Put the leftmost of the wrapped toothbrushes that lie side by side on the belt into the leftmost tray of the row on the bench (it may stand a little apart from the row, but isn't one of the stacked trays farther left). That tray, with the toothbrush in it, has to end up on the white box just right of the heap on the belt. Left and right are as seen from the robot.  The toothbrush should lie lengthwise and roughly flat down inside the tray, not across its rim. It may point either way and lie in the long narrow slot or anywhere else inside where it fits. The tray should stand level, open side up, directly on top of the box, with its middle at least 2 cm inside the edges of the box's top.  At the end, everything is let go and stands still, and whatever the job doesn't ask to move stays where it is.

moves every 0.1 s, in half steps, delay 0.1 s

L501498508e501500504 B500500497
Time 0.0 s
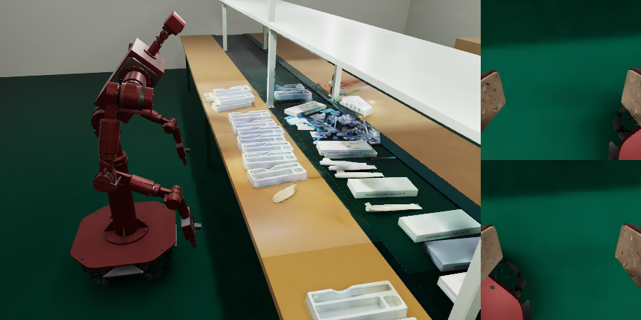C528 R446789585521598505516501401074e366688567 L409791788519598506517503401075e331687778 E500546

R503498509 L493500533503498505500e504500513
R503498509 L491492565509498510500e512502526
R501498506 L494482598510496512500e518504539
R501498506 L494472623512494514500e524502551
R501498504 L495458639514492516500e529500559
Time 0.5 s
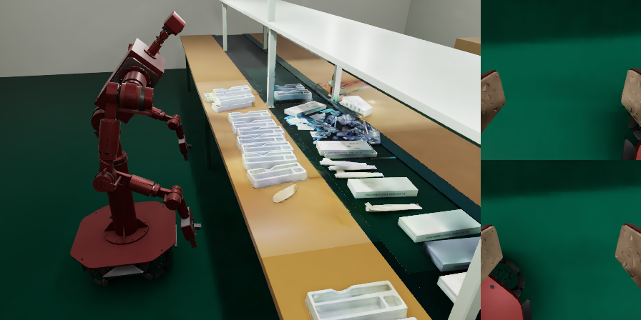C528 R445789585521598505516501401074e366688567 L409788803512598512518510402074e335688784 E500546

R501500504 L496440651512490516500e533498568
L494422659510490516500e536492575
L493406657509488518500e541486582
L490390650505488517500e545480584
L487374640502488514500e543474584
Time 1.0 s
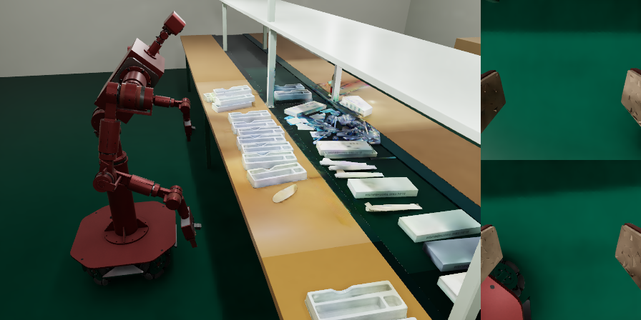C528 R445789585521598505516501401074e366688567 L408767842496598521524522405074e345686803 E500546

L484360625498488512500e541466584
L478350608494488509500e539460583
L473346591491490507500e534454578
L468344572489494504500e528450574
L463344555488496502500e523446569
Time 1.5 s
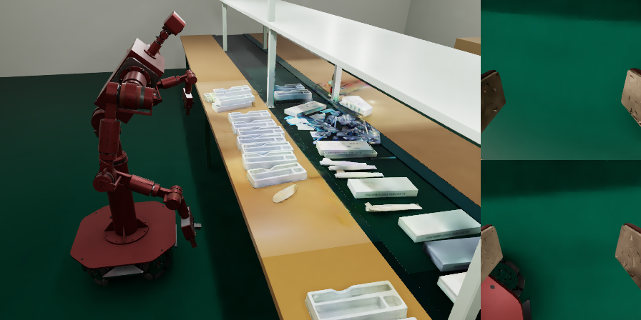C528 R445789585521598505516501401074e366688567 L403729870485598516529520406074e355677824 E500546

L457350542486498500500e516446561
L453360527486500498500e511446555
L451370514487502496500e504450547
L448384506489504494500e499452540
L449400502491506494500e497458532
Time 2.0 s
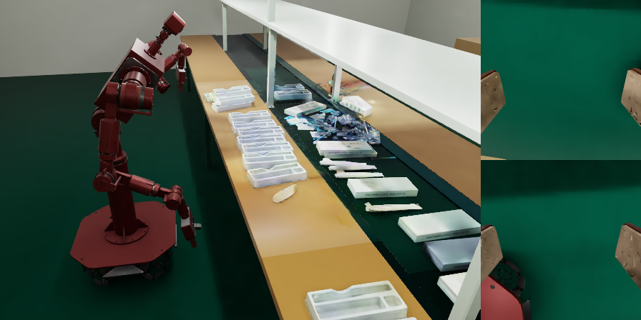C528 R445789585521598505516501401074e366688567 L392691877486599503528507404074e360663838 E500546

L454418498491506494500e498464526
L460436496493504495500e497470520
L470454495494502497500e495478515
L482476499e496486510
L494492501e497494504
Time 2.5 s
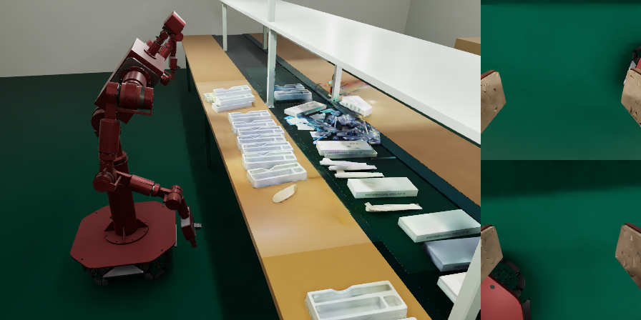C528 R446789585521598505516501401074e366688567 L382673876490599498524500403074e359656844 E500546

hold
hold
L498504502
L498504502
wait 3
B505498495
B509495489
B513493484
B516491482
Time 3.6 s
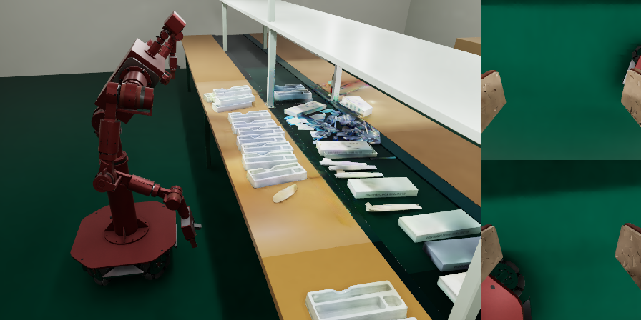C528 R446789584521598505515501401074e367688567 L384673875490599497523500403074e361655844 E500546

B517490481
B517490480
B517490480
B517490480
B517490481
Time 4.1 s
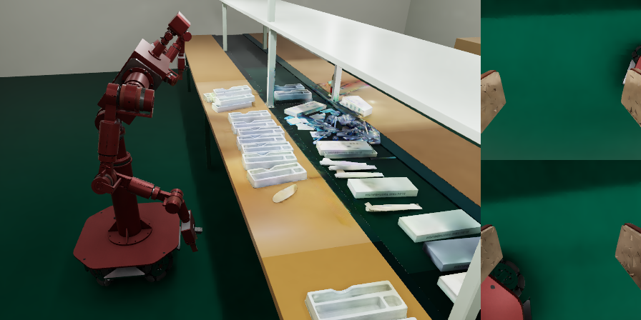C528 R447789577521598504510501401074e367688563 L399673871490599498519500402074e374655841 E500546

B517490481
B517491481
B517491480
B517491480
B517490480
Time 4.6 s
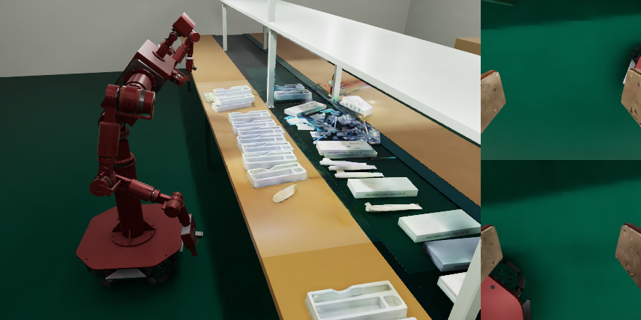C528 R449789570522598503506501400074e368688560 L414673866489599498514500401074e388655836 E500546

B517490480
B517490481
B517490481
B517490481
B517490480
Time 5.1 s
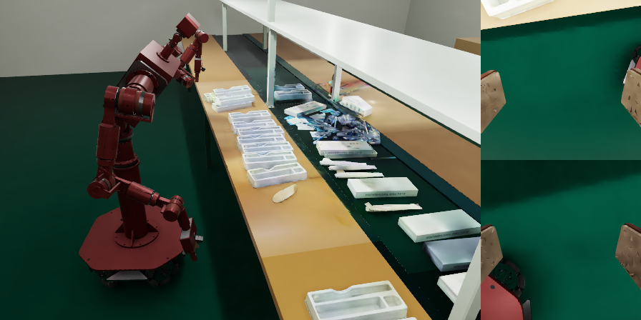C528 R450789563522598502501501400074e369688556 L428673859489599499510500400074e401655832 E500546

B517490480
B517491480
B517491480
B517491480
B517490481
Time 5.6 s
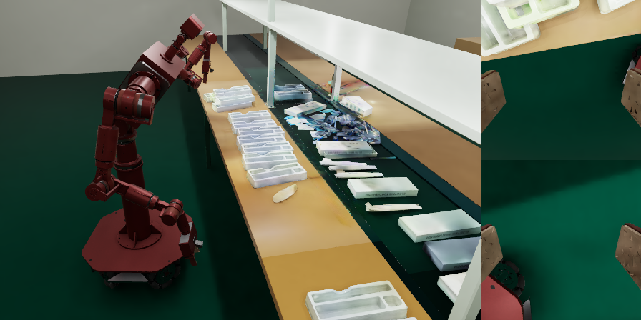C528 R450789555522598501497501400074e369688553 L443673853489599499505500400074e415655826 E500546

B518490481
B518490481
B518490480
B517491480
B517491480
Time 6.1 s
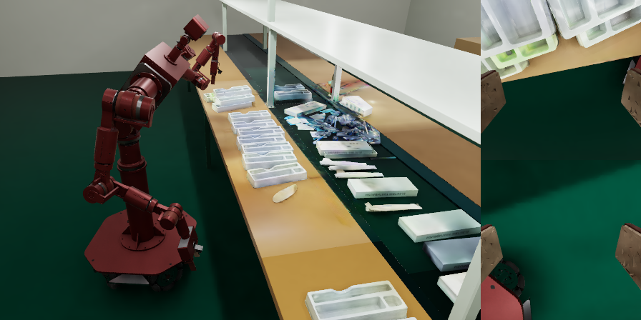C528 R451789548522598500492501400074e369688549 L457673845489599500500500400074e427655820 E500546

B517491480
B517491480
B517490480
B517490480
B517490481
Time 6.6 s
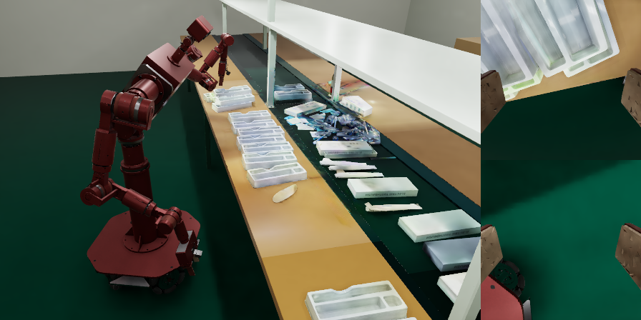C528 R450789540522598499487501401074e369688545 L471673837489599500496500400074e440655814 E500546

B518490481
B518491481
B518491480
B517491480
B517491480
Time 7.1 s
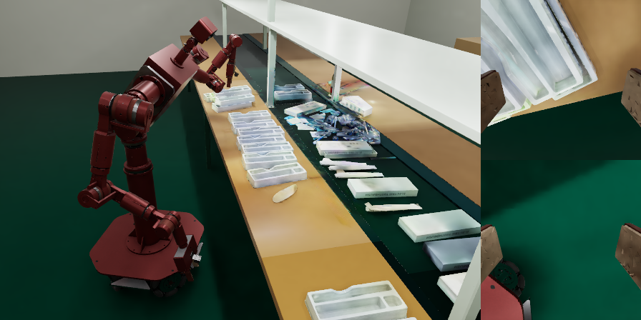C528 R450789533522598498483501402074e369688542 L484673829489599501491500400074e452655806 E500546

B517490480
B517490481
B517490481
B517491481
B517491480
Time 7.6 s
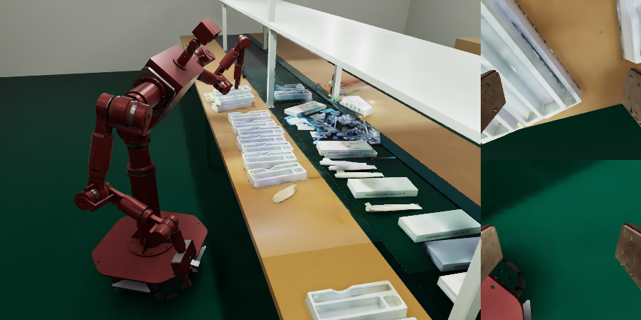C528 R449789526521598497478501402074e369688538 L497673819489599501486500401074e464655798 E500546

B517491480
B518491480
B518491480
B518491480
B517491480
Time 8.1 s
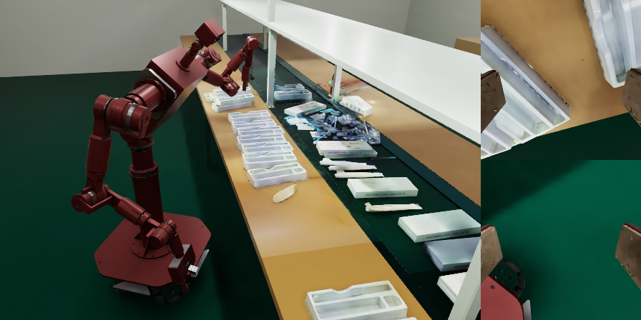C528 R448789518521598496474501404074e369688534 L510673809490599502482500402074e476655790 E500546

B517490481
B517490481
B517490481
B518491480
B517491480
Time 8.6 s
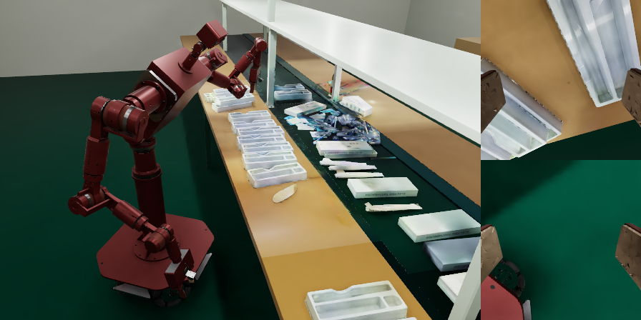C528 R447789511521598495469501405074e368688531 L522673799490599502477500403074e487655781 E500546

B518491480
B517491480
B517491481
B517491481
B517491481
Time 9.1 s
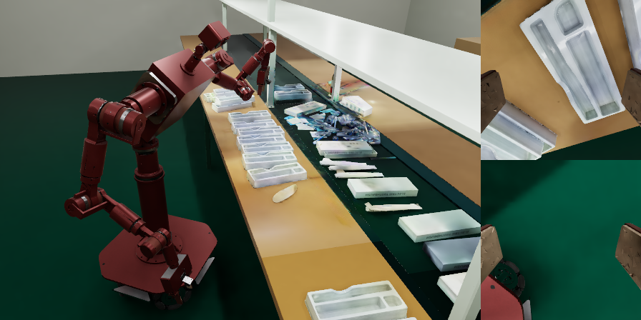C528 R445789504521598494465501406074e367688527 L533673788490599503473500404074e498655772 E500546

B518491480
B518491480
B518491480
B517491480
B513493486
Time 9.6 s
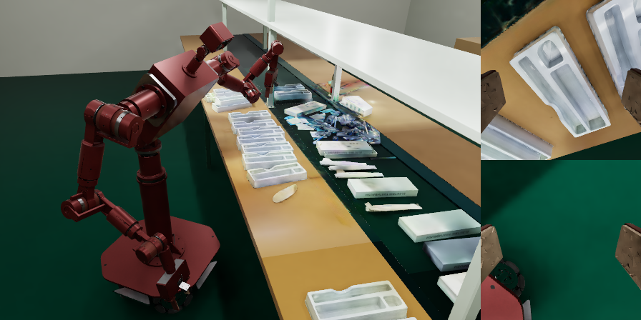C528 R443789497520598493460501408074e366688524 L544673776490599503468500405074e508655762 E500546

B509496491
hold
hold
hold
hold
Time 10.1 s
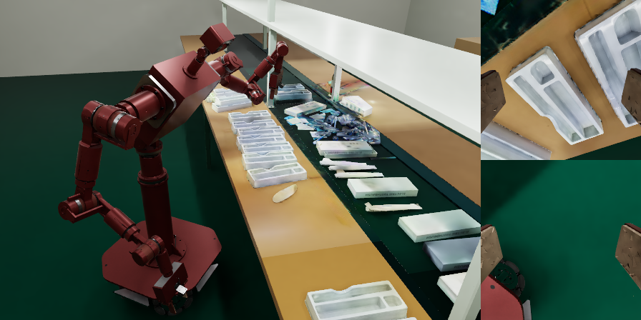C528 R441789493520598492458501409074e365688522 L550673770490599504466500406074e513655757 E502548

hold
E762595
E762595
E721553
E651511
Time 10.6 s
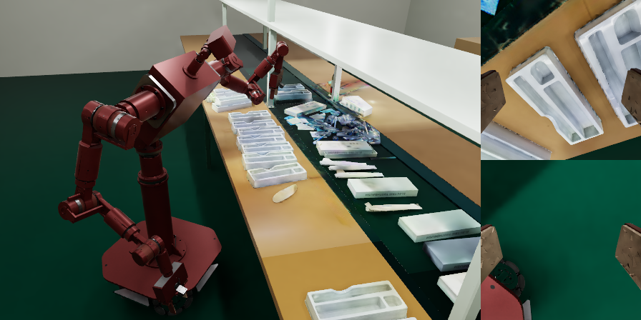C528 R441789493520598492458501409074e365688522 L550673770490599504466500406074e513655757 E525563

E579501
E522501
hold
hold
L503500497e500500500
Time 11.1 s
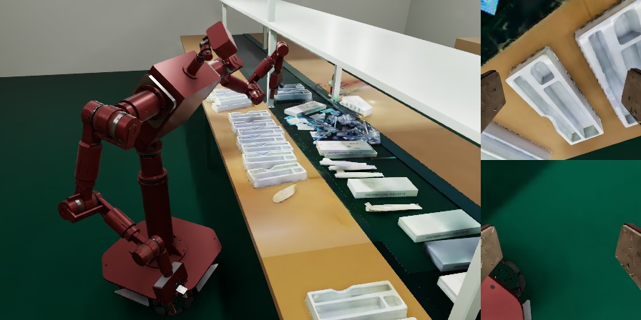C528 R441789493520598492458501409074e365688522 L550673770490599504466500406074e514655757 E552565

L514504490500502500500e506500496
L529510479499504497500e512502491
L542516466e517504487
L553522454499502497500e524504481
L565526439497504497500e530504477
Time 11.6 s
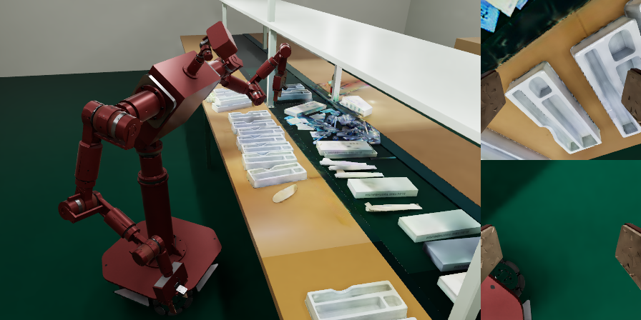C528 R441789493520598492458502409074e365688522 L557675765491600503465500406074e516655755 E552565

L574528425497506497500e536502473
L579530412498504495500e540500468
L584530399496504494500e543498465
L584530388495504496500e547494460
L582530375495504496500e551492455
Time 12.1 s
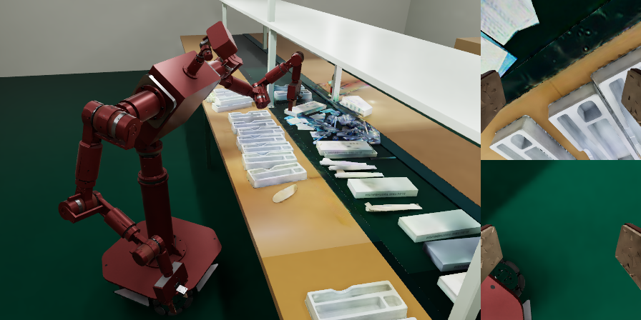C528 R441789493520598492458502409074e365688522 L577683743495600501462499408074e526655747 E552565

L580528365496504494500e552488451
L574526359496502494500e553484449
L567524354495500496500e554480445
L561520352495498496500e554474441
L555516352496496494500e552470440
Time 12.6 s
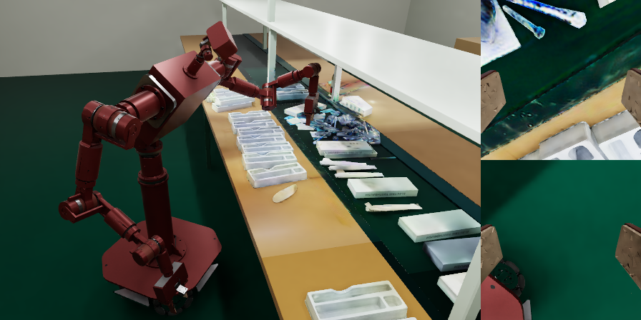C528 R441789493520598492458502409074e365688522 L596690706499600497461497408074e540651734 E552565

L546516357498494495500e547466441
L539514365498492495500e546464440
L534510374498490493500e542462439
L532510384500490494500e539458440
L531508394500488494500e535456440
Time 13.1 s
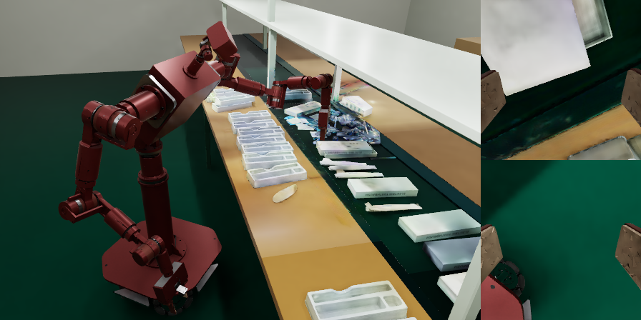C528 R441789493520598492458502409074e365688522 L607695671505600495469497405074e551642718 E552565

L528504406499486491500e529456445
L528502419501486492500e525458450
L528500431501486492500e521458450
L528498442500486489500e517460455
L526498452502486490500e515464461
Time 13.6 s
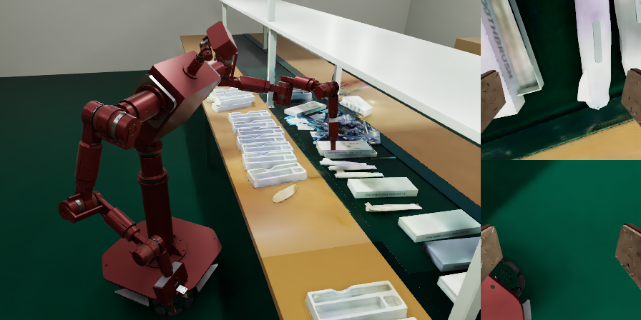C528 R441789493520598492458502409074e365688522 L614696649512599497482499402074e559631704 E552565

L525496460501488492500e511468464
L522494470498490493500e509472471
L519494477500492494500e506478479
L514496484500494496500e504484482
L508498490e502490490
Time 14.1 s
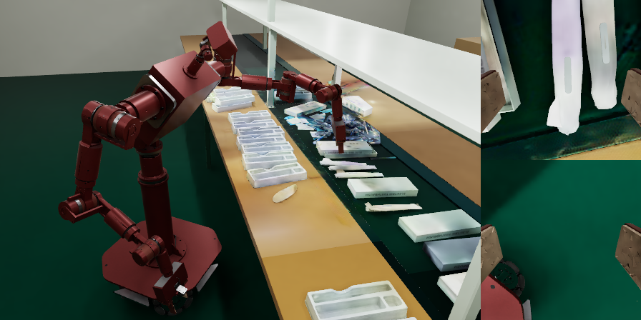C528 R441789493520598492458502409074e365688522 L620695640519598498492500400074e561623696 E552565

Le501496496
hold
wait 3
L502512501501498498491
L502524501501498498491
L502530501502500501482
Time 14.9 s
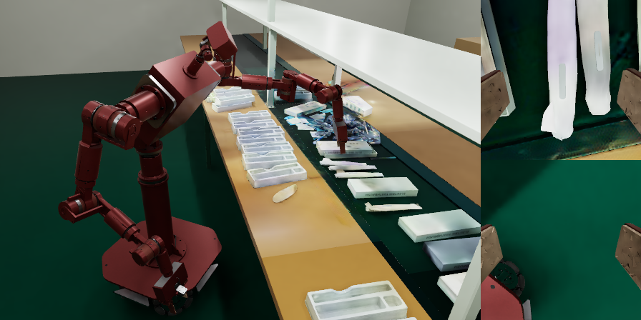C528 R441789493520598492458502409074e365688522 L621696639521598498494499400068e561623695 E552565

L502530501502500501482
L502530501500500500491
L502530501
L502520501
L502520501500498500491
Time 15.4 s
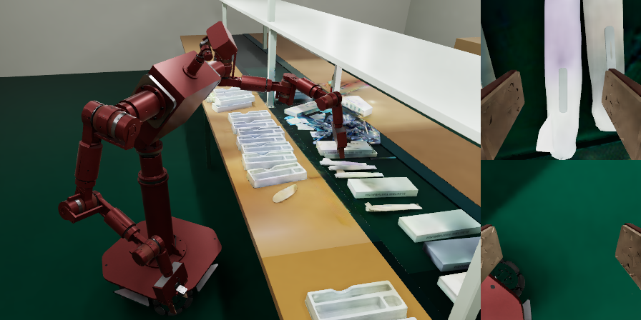C528 R441789493520598492458502409074e365688522 L622703639520598498494500400049e560626693 E552565

L502526501500498500491
L500530500502500501495
L500530500
L500520500
L500520500
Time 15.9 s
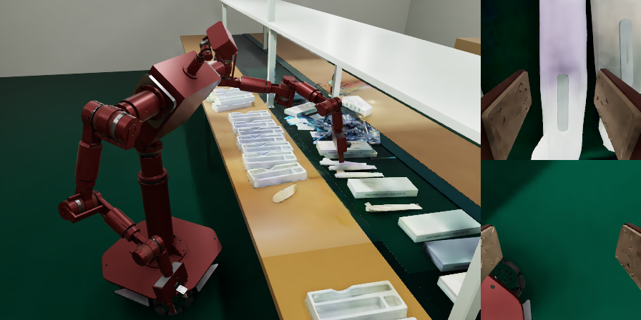C528 R441789493520598492458502409074e365688522 L622710639520598499495500400039e560629692 E552565

L500526500
L498530499
L498522499
L500510500500500500491
L500502500500500500491
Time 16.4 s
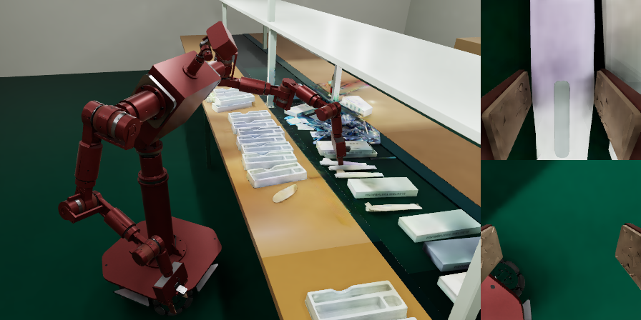C528 R441789493520598492458502409074e365688522 L622715639520598499495500400036e559632690 E552565

L500500500500500500482
L500500500500500500482
L500500500500500500482
L500500500500500500482
L499500502500500500491
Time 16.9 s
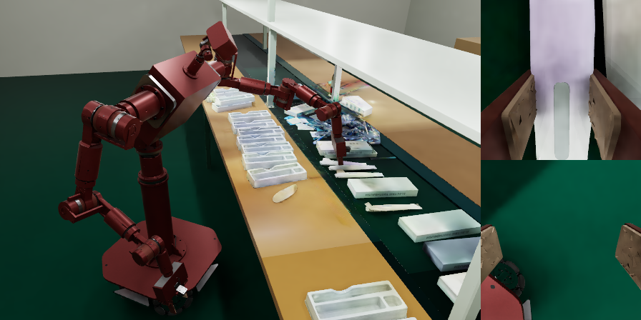C528 R441789493520598492458502409074e365688522 L622715639520598499495500400028e559632690 E552565

L500500500500500500491
L500490500500500500491
L500478500
L500472500
L500470500
